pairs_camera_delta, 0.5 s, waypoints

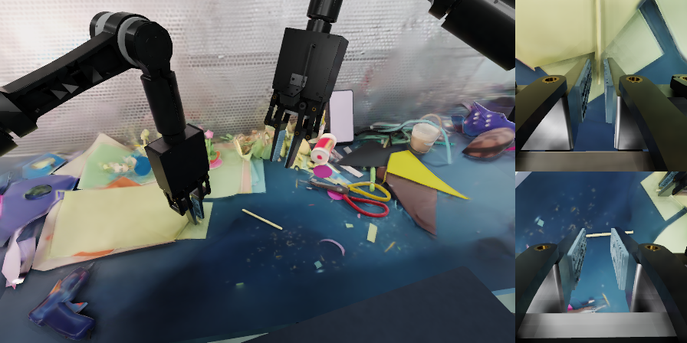R 48 -29 460, -21 89 39, -81 -39 44, 23. L -139 97 547, 0 75 66, 60 -53 60, 11. Base. Head -16 42. Camera 466, 0 -74 -67

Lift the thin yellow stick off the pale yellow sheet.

R: position x=+0 y=+0 z=+0 rotation rx=+0.0 ry=+0.1 rz=+0.1 grip=+1 | L: position x=-1 y=+3 z=+3 rotation rx=+0.0 ry=-0.1 rz=+0.0 grip=-1 | base forward=+0 left=+0 turn_left=+0.0 | head pan=+0.0 tilt=-0.1
